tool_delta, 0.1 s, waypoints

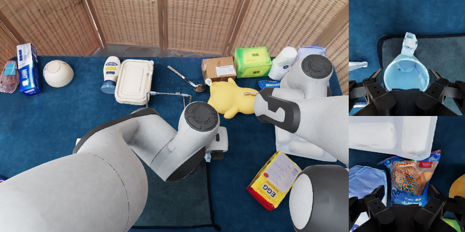R 418 784 396, 20 95 22, -97 22 -6, 85. L 59 750 174, 0 100 0, -2 0 -100, 85. Camera 841, 1 93 38, 100 -1 0

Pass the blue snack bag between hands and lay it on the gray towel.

R498505513500500500500 L500500488500500501500
